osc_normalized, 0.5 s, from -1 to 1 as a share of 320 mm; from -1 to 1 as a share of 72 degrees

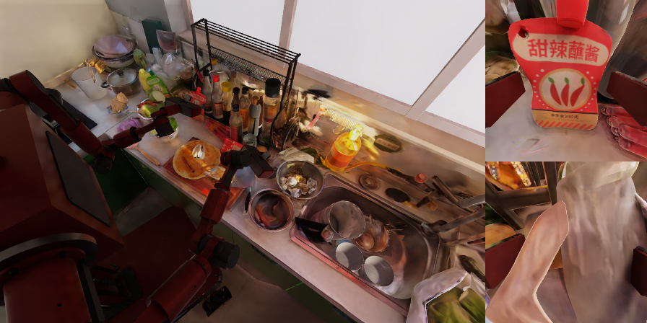R 703 -61 41, 76 -8 -65, -10 -99 1, 91. L 598 439 103, 78 40 -48, 45 -89 -2, 92. Camera 252 -449 910, 33 45 -83, 80 -60 0

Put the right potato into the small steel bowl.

[0.063, -0.012, -0.056, 0.000, 0.000, 0.000, -0.98, -0.141, -0.065, 0.194, 0.000, 0.000, 0.000, -1.00]
